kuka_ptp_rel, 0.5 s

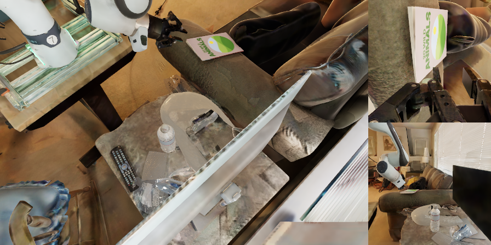R joints 29 12 8 -151 142 139 -81, 352 363 271, 32 77 -55, 16 53 83, 34. Camera 797 -120 814, -30 34 -89, 75 67 0

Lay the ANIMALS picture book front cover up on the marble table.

PTP_REL {A1 -2.75, A2 11.51, A3 -3.36, A4 0.86, A5 -0.23, A6 -17.26, A7 -8.41}
GRIP(34.2)
